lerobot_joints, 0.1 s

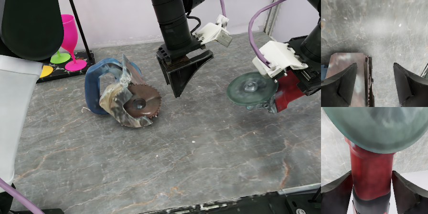R joints 9 63 53 -64 -5 -97, 226 -290 150, 25 13 -96, 92 27 27, 62. L joints -47 127 118 -75 15 31, 277 -26 124, -11 -27 -96, -97 -17 17, 63. Camera -144 24 441, 73 -2 -68, -6 -100 -4
{"right_j1.pos": 8.6, "right_j2.pos": 63.4, "right_j3.pos": 52.9, "right_j4.pos": -64.4, "right_j5.pos": -4.7, "right_j6.pos": -96.7, "right_grip.pos": 71, "left_j1.pos": -47.0, "left_j2.pos": 126.6, "left_j3.pos": 118.1, "left_j4.pos": -74.7, "left_j5.pos": 15.3, "left_j6.pos": 31.1, "left_grip.pos": 72}

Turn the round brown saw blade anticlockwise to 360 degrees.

{"right_j1.pos": 8.6, "right_j2.pos": 63.4, "right_j3.pos": 52.9, "right_j4.pos": -64.4, "right_j5.pos": -4.7, "right_j6.pos": -96.7, "right_grip.pos": 24, "left_j1.pos": -47.9, "left_j2.pos": 130.8, "left_j3.pos": 117.9, "left_j4.pos": -75.3, "left_j5.pos": 7.0, "left_j6.pos": 28.2, "left_grip.pos": 71}
